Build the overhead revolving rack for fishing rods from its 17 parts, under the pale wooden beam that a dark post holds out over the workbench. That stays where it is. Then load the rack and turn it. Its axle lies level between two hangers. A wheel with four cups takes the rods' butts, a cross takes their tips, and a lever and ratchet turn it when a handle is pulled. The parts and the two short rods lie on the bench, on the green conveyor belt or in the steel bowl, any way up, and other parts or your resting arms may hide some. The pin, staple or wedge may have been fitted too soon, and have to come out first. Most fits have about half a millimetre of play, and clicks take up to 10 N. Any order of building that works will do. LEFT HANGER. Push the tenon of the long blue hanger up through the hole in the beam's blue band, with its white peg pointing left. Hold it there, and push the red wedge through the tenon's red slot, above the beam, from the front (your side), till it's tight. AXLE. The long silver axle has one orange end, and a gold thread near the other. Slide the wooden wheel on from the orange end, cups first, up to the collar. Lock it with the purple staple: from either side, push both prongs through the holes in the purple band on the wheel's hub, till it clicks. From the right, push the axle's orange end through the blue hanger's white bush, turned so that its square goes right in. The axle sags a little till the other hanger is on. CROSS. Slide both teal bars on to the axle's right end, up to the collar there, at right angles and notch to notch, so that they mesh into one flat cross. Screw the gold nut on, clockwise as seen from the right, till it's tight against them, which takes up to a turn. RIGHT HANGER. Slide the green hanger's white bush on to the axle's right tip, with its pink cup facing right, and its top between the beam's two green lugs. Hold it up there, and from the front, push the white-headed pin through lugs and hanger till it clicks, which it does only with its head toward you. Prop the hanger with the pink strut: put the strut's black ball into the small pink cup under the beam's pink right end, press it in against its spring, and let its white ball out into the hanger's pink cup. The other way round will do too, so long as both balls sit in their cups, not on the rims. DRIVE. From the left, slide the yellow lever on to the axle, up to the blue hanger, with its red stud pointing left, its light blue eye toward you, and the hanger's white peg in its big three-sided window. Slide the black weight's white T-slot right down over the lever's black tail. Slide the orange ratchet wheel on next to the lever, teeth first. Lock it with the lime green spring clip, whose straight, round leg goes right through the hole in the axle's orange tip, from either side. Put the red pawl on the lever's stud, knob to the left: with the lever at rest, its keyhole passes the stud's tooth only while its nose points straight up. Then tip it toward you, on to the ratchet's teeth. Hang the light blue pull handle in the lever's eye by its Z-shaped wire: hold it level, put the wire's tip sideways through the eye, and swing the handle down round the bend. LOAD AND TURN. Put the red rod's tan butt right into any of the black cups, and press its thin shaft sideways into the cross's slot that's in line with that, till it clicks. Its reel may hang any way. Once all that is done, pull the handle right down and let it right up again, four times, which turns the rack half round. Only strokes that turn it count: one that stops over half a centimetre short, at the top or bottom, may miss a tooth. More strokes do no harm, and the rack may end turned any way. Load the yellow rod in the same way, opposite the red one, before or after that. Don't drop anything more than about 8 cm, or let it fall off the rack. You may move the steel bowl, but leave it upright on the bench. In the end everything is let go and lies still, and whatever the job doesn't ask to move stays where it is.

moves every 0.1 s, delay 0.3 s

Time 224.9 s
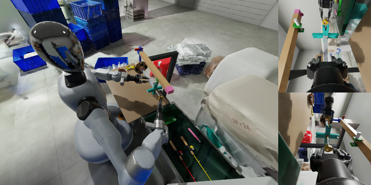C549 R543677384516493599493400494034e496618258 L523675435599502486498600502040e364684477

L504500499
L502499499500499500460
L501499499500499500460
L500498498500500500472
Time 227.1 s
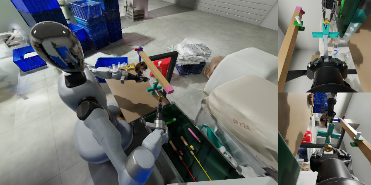C549 R543677385516493599493400494034e495618258 L525674434598509484490599496018e367684478

R493492509
R494494513
R493498515
R495500509
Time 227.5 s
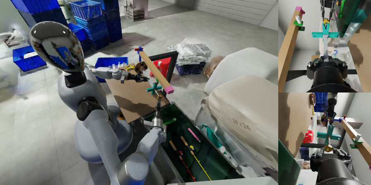C549 R541675385518497598493400498034e490620253 L525673434598509484490599496018e367684478

R496500508
R497499508
R496499508
R497499507
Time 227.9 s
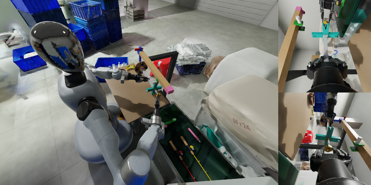C549 R539675389518497598493400498034e493618255 L525673434598509484490599496018e367684478

R497499507
R497499507
R497499506
R498499505
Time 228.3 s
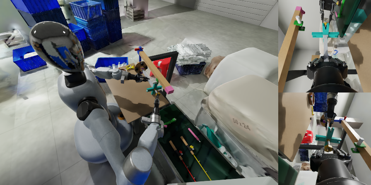C549 R538675392519497598493400498034e495617257 L525673434598509484490599496018e367684478

R499499503
hold
hold
hold
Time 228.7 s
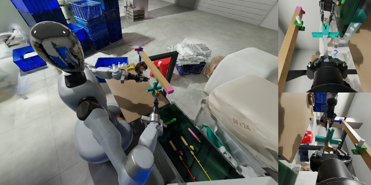C549 R537675394518497598493400498034e496617258 L525673434598509484490599496018e367684478

R499499502
R499499502499499499490
R499499502
R499499502
R499501503
R499501503
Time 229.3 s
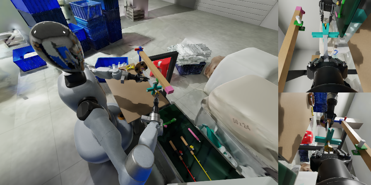C549 R537674394518497598492400498034e496617259 L525673434598509484490599496018e367684478

R499500503
R499500502
R499500503
R499500503
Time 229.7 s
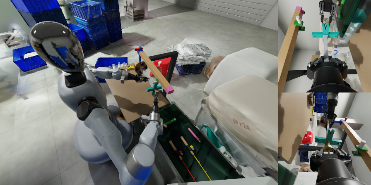C549 R537674395517497598492400499034e497616259 L525673434598509484490599496018e367684478

R498500504
R498500505
R498500505
R498500505
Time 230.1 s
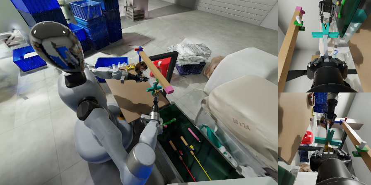C549 R536674396517497598492400498034e498616260 L525673434598509484490599496018e367684478

R498500505
R498500504
R498500505
R498500505
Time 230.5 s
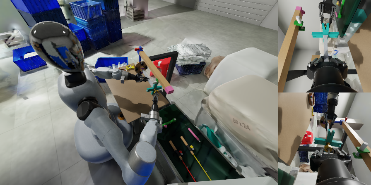C549 R536674398517497598492400499034e499616262 L525673434598509484490599496018e367684478

R497500505
R498500505
R498500505
R498500505
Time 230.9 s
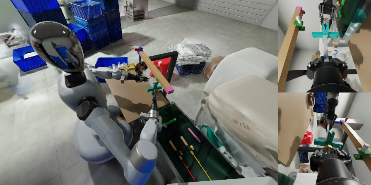C549 R535674400517497598492400499034e500615263 L525673434598509484490599496018e367684478

R498500504
R498500504
R497500504
R500500500 L500500498
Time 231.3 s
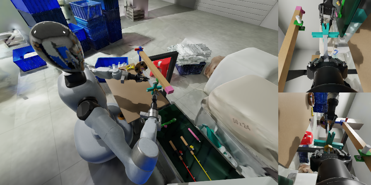C549 R535674402518497598492400498034e502615264 L525673434598509484490599496018e367684478

L500500498
L500500498
L500500498
L500500498
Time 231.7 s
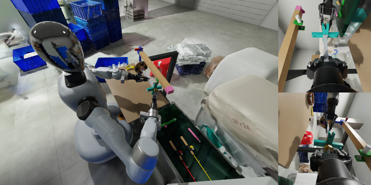C549 R535674402518497598492400498034e502615265 L525673435598509485490599496018e367684478

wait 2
R499500500498501507490
R497500500495501513490
R497498500495500515490
R498497500495499516490
R498497501494500516490
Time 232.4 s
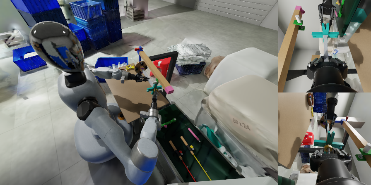C549 R535675402518501598499400501034e501615263 L525673435598509485490599496018e367684478

R498497501494500515490
R498497501495500515490
R499497501495500516490
R498497501495499516490
